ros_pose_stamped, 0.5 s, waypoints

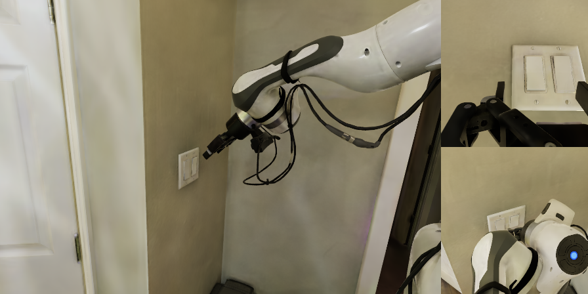R 614 43 388, 60 32 -73, -48 88 -1, 79. Camera -38 473 605, 79 -56 -24, -57 -82 4
pose: {position: {x: 0.6141, y: 0.0431, z: 0.3876}, orientation: {x: -0.231, y: 0.901, z: 0.087, w: 0.356}}
gripper: {position: 0.0786}

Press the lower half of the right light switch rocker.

pose: {position: {x: 0.5988, y: 0.0403, z: 0.3832}, orientation: {x: -0.232, y: 0.905, z: 0.086, w: 0.347}}
gripper: {position: 0.0876}
